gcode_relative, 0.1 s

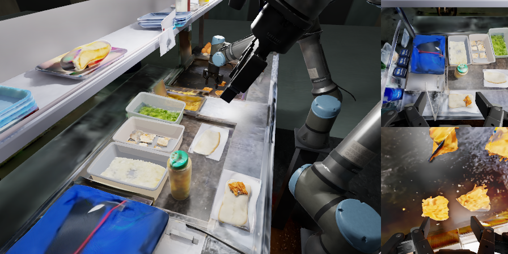R 616 -620 34, 6 -3 -100, -94 34 -7, 76. L 375 332 526, 49 -1 -87, 0 -100 2, 88. Camera 321 747 740, 25 -76 -60, -95 -31 0

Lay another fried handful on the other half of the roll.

T1 G91 G1 X2.6 Y-2.2 Z-4.2 A0.1 B0.2 C0.0 S76.2
